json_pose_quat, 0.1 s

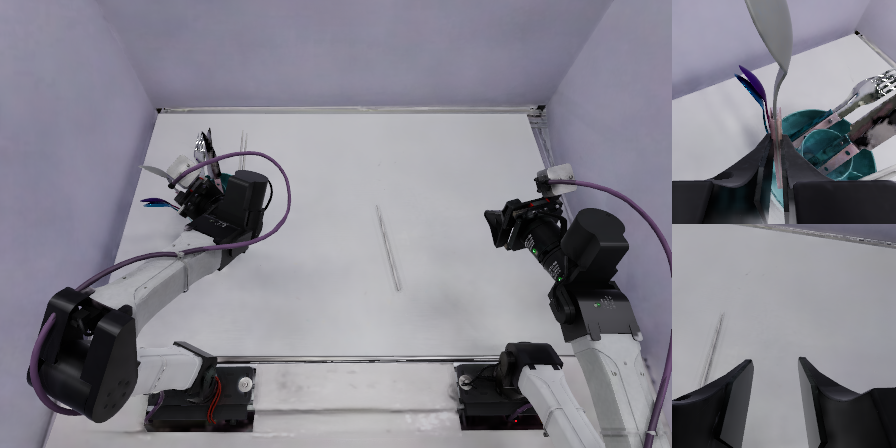R 265 -264 244, 93 26 -26, 27 -96 0, 36. L 327 335 192, 55 82 -16, 83 -53 16, 8. Camera -110 43 857, 50 -1 -87, -1 -100 0
{"right": {"position": [0.265, -0.264, 0.244], "rotation": [0.085, -0.787, -0.108, -0.601], "gripper": 0.036}, "left": {"position": [0.327, 0.335, 0.192], "rotation": [0.258, -0.641, -0.410, -0.595], "gripper": 0.008}}

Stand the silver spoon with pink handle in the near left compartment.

{"left": {"position": [0.332, 0.329, 0.176], "rotation": [0.214, -0.577, -0.452, -0.646], "gripper": 0.000}}
